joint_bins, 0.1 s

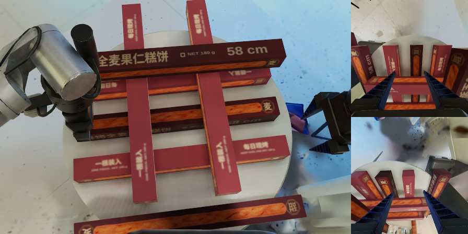R joints -44 -66 26 -71 -88 90 0, 386 -359 158, -3 24 -97, -99 -12 0, 81. L joints -67 50 -50 -88 72 98 -56, 413 195 171, -2 11 -99, 99 11 0, 81. Camera 146 -4 901, 36 -2 -93, -1 -100 2

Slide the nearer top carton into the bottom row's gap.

128 128 128 128 128 128 128 201 128 128 128 128 128 128 128 203
